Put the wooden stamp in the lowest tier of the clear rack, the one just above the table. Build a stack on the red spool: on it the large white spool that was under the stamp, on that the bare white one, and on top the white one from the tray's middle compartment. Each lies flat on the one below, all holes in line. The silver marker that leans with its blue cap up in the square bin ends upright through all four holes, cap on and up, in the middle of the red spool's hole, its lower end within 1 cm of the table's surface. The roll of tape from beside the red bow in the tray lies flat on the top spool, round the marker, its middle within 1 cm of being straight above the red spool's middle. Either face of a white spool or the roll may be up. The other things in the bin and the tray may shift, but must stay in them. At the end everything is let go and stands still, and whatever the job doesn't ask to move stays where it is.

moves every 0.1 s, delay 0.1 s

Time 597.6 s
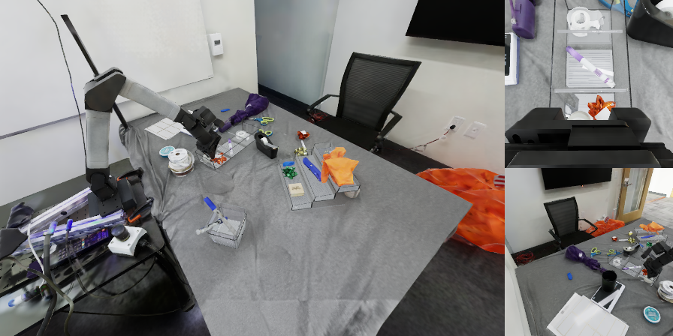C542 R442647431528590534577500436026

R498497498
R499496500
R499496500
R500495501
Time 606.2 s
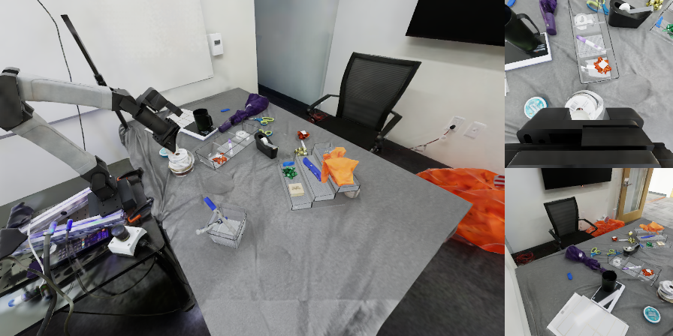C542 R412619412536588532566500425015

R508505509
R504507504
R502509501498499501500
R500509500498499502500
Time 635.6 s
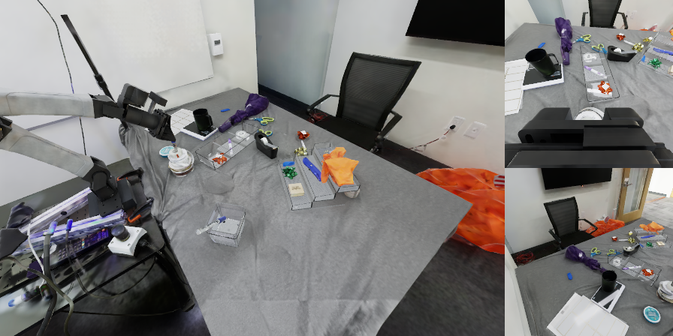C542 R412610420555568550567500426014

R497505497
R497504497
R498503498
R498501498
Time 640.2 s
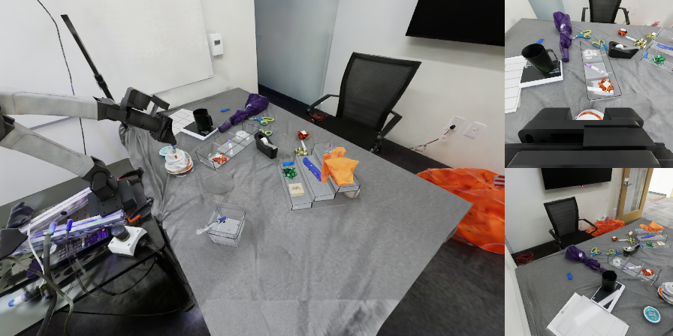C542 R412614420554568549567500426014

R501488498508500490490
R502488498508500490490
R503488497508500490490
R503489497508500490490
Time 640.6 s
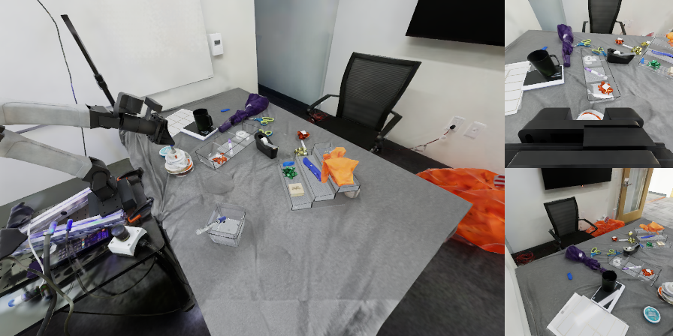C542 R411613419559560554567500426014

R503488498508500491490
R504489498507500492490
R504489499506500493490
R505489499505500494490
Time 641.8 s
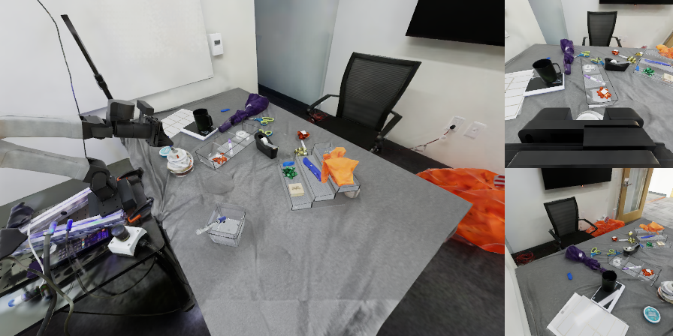C542 R410612417565549559567500426014

R501496501
R501496501
R501497501
R501497501
R501497501
R501497501
R501497501
R501497501
R501497501
R501497501
R501497501
R501499501
R502501502499500500490
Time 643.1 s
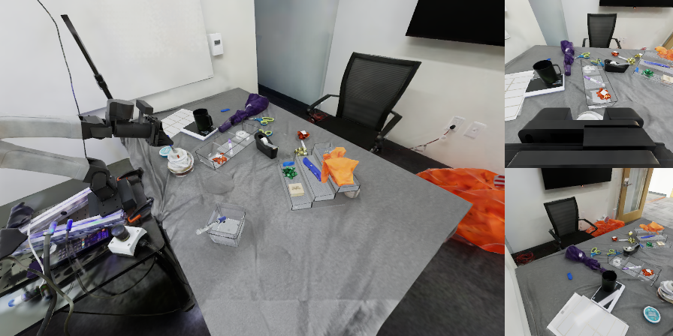C542 R411611417565548559567500426014

R502504502
R502508502498500502490
R501510501497500503490
R500512500496500504490
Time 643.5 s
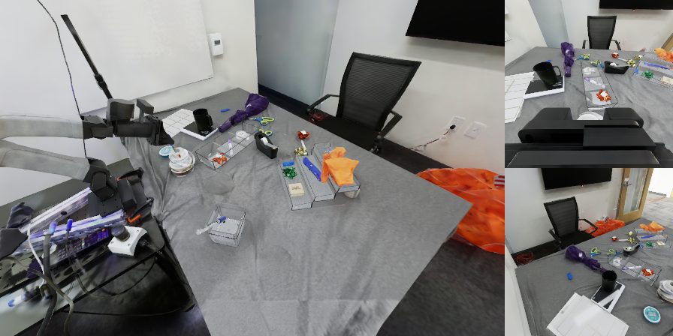C542 R412611418565547559567500426014

R499511499497500503490
R499511499497500503490
R498510499497500503490
R498510498497500503490
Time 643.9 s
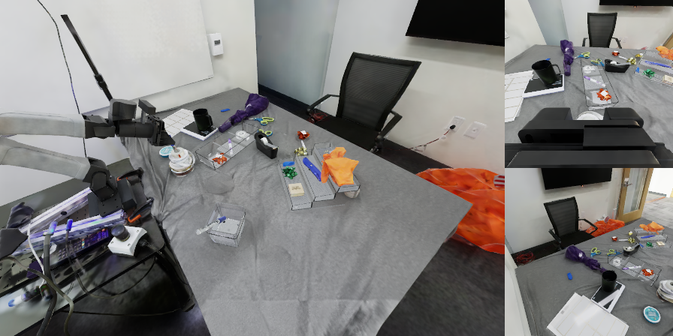C542 R412612418565549559567500426014

R499510499497500503490
R500513500497500503490
R501514501497500503490
R501515501496500503490
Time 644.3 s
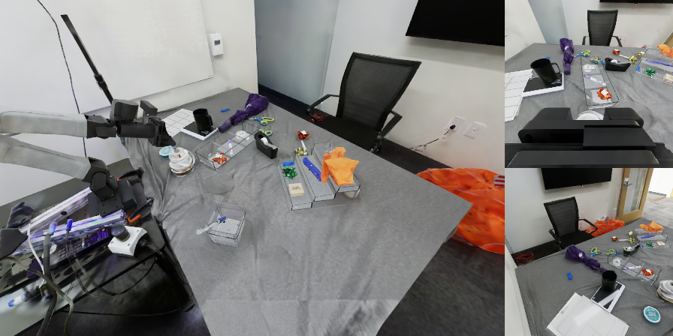C542 R412613419564550558567500426014

R500516500496500504490
R499518500496500504490
R498518498496500504490
R496518497495500504490
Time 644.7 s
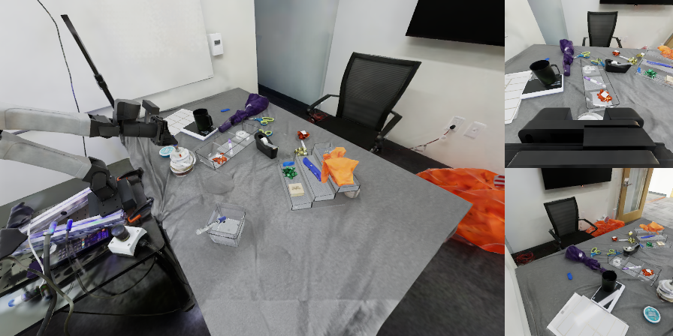C542 R414613420564549559567500426014

R495518496495500505490
R495518495495500505490
R495518495495500505490
R495518495496500505490
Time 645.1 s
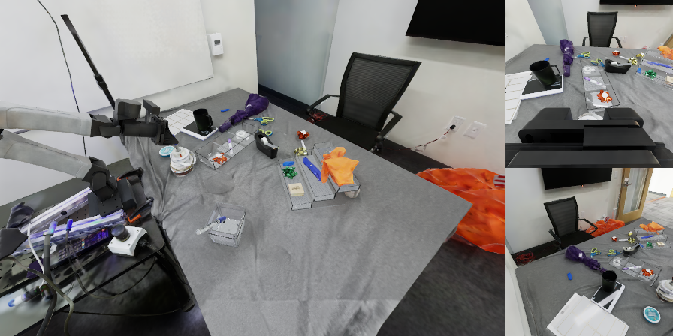C542 R414613421564549559567500426014

R494517495496500504490
R494517495496500504490
R494517494496500504490
R494516495496500504490
R494516495496500504490
R494516495496500504490
R494515495496500504490
R494515495496500503490
R494514495497500503490
R494515494496501504490
R494516494496500504490
R494516495496500504490
R494515495496500504490
R497505497498501502490
R500495500500501500490
R500495500
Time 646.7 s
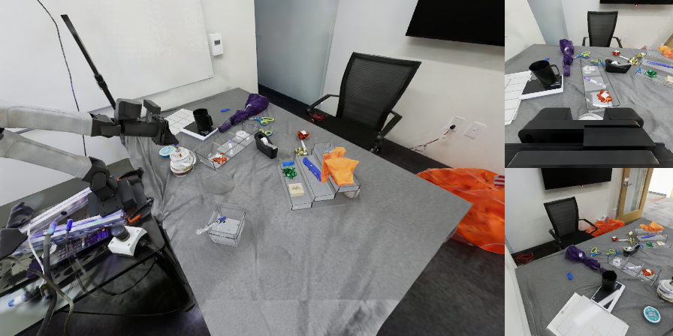C542 R414613421564549559567500426014

R499493500
R499492500
R500492500501501499490
R499492498502501497490
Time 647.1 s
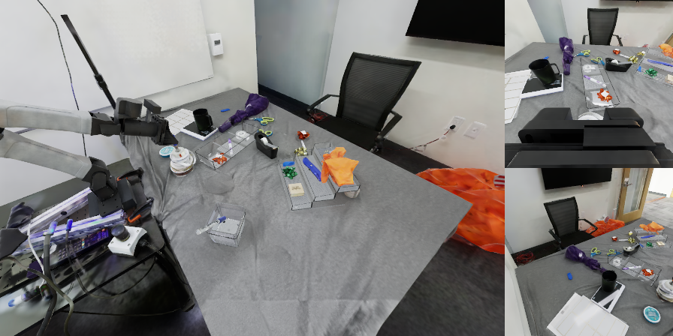C542 R414613420563551558567500426014

R498491497504501496490
R497491496504501496490
R496496495503501496490
R496500495502501497490
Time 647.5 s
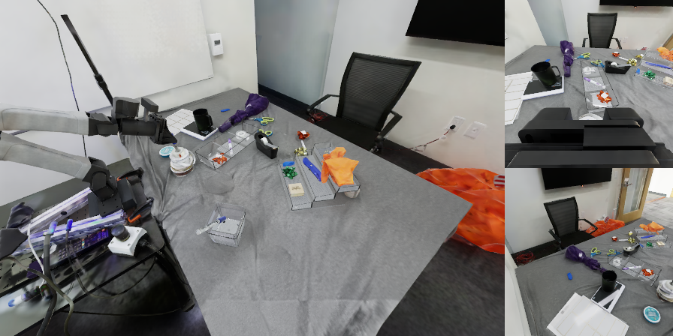C542 R414611420565548559567500426014

R496500496502501498490
R498499497502501498490
R498499497
R498499498
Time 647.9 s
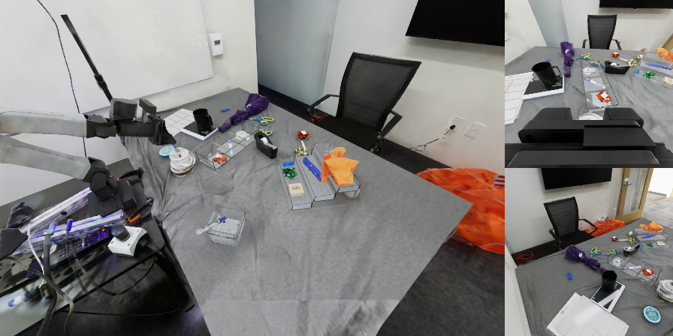C542 R413611419565547559567500426014

R498499498
R499499498
hold
hold
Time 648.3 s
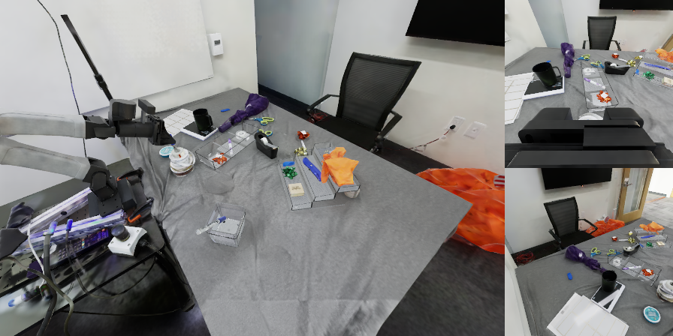C542 R413611419566546560567500426014

hold
hold
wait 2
R501501500
R502502500
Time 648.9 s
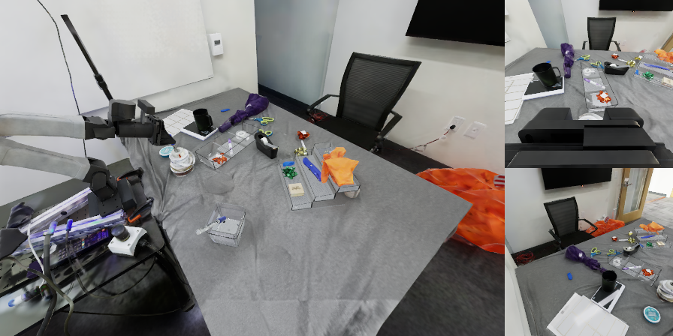C542 R413611419566546560567500426014

R501505500499500501490
R500508500498500503490
R500510500497500503490
R499510500497500503490
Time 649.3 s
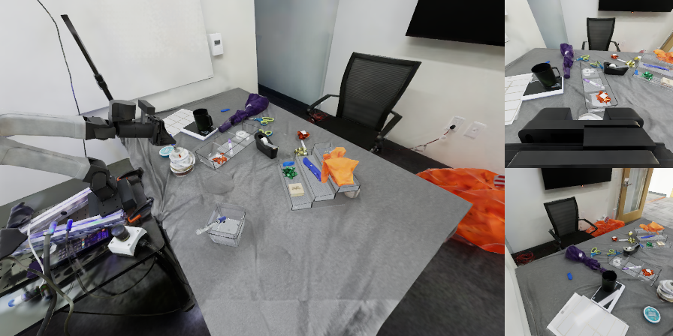C542 R413612419566546559567500425014

R499509500498500503490
R500509500498500503490
R499509500498500503490
R499507500498499503490
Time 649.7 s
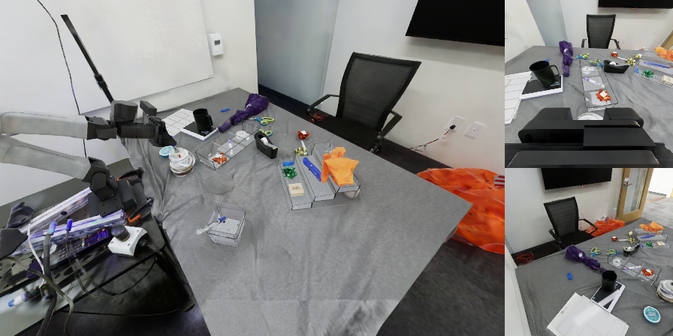C542 R413613419566548558566500425014

R499506500
R499505500
R499505500
R499503500
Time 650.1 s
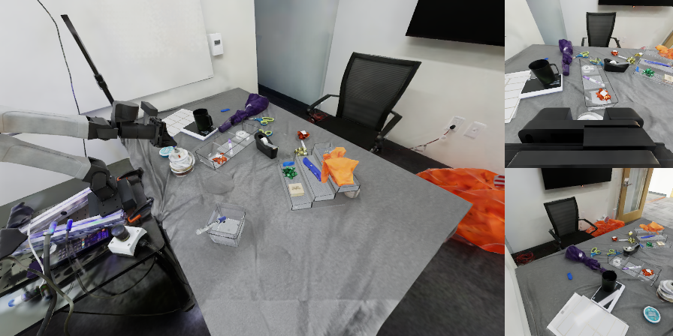C542 R413614419565549558566500425014

hold
hold
hold
hold
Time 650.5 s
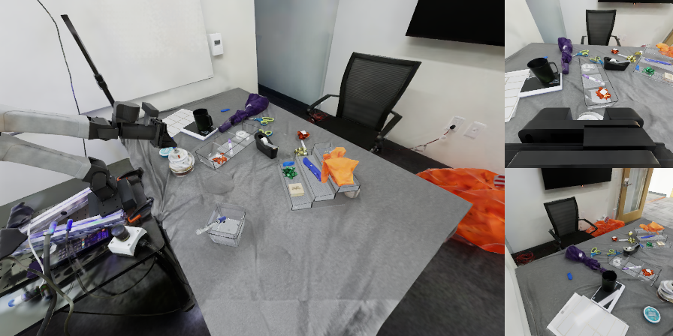C542 R413615418565550557566500425014

R500498501
R500498501
R501498501
R501498501
R500498501
R501500502
R502502502499500500490
R502505503
R503504504499500500490
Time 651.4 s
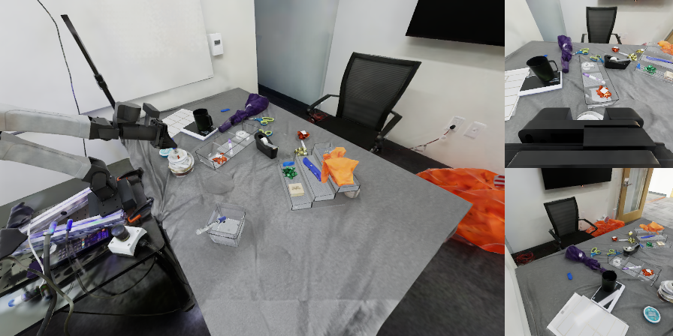C542 R413616418564552557566500425014

R504503504
R505502504
R504499503
R503498502
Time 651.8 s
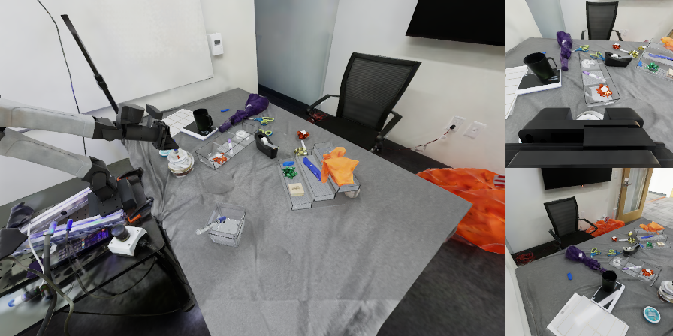C542 R413619419563553556566500425014

R502497502
R502497502
R502497502
R502497502
R501498501
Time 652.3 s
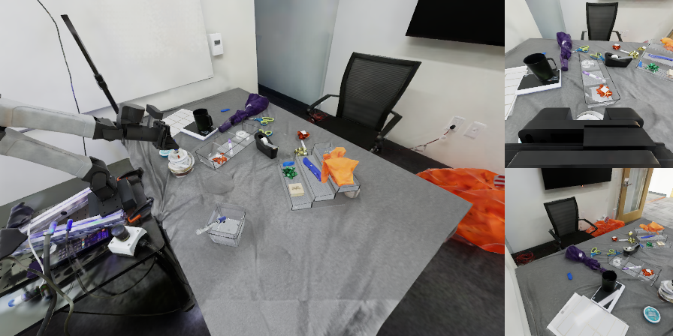C542 R414618419563553556566500425014

hold
hold
hold
hold
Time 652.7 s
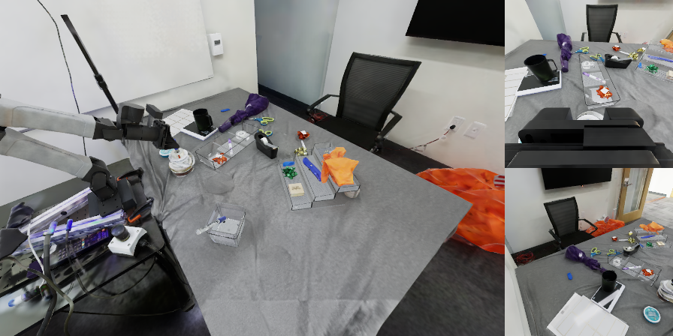C542 R414618420564552557566500425014

hold
R500501499500500501521
R500500499500500501521
R500500500500500500518
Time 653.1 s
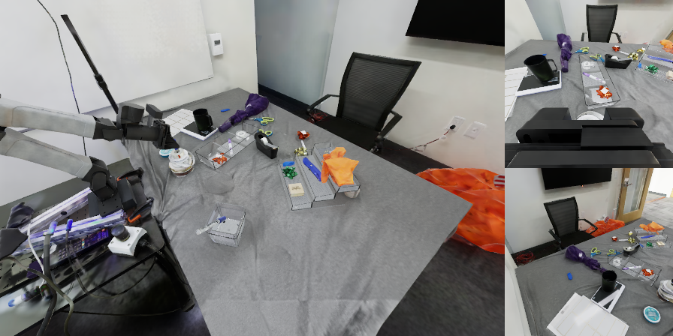C542 R414618420564552557566500425026

hold
R500499500
R500497499
R500492500502500498500
R501487501503500497500
